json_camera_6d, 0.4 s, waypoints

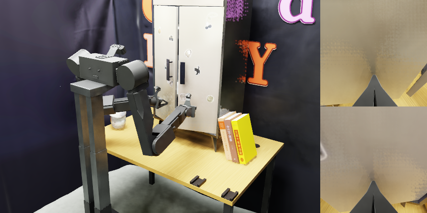R 197 22 1898, 44 -5 89, 89 14 -43, 0. L 41 -22 2026, 86 9 50, 46 31 -83, 0. Camera 952, 0 -94 -34
{"right": {"position": [0.197, 0.022, 1.898], "rotation": [0.107, -0.988, -0.110, 0.890, 0.145, -0.433], "gripper": 0.000}, "left": {"position": [0.041, -0.022, 2.026], "rotation": [0.232, -0.946, -0.226, 0.455, 0.311, -0.834], "gripper": 0.000}}

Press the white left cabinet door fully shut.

{"right": {"position": [0.203, 0.010, 1.933], "rotation": [0.133, -0.984, -0.119, 0.865, 0.174, -0.471], "gripper": 0.000}, "left": {"position": [0.068, -0.025, 2.040], "rotation": [0.229, -0.950, -0.212, 0.493, 0.301, -0.816], "gripper": 0.000}}
